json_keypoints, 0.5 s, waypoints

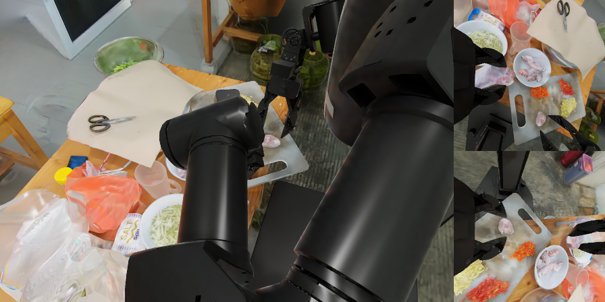R 197 -79 51, 5 46 -89, 99 -11 0, 57. L 271 148 95, 29 -26 -92, -85 -51 -12, 45. Camera 115 524 715, 21 -58 -78, -94 -34 0
{"right": {"points": [190.8, -133.7, 157.2, 158.8, -74.6, 50.6, 235.0, -82.7, 50.8]}, "left": {"points": [236.6, 179.9, 205.6, 243.1, 131.3, 91.2, 298.9, 164.9, 98.9]}}

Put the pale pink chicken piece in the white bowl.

{"right": {"points": [188.4, -135.2, 152.8, 153.1, -74.8, 46.8, 235.7, -83.7, 46.8]}, "left": {"points": [236.6, 179.7, 205.7, 247.0, 133.7, 91.8, 294.9, 162.5, 98.4]}}
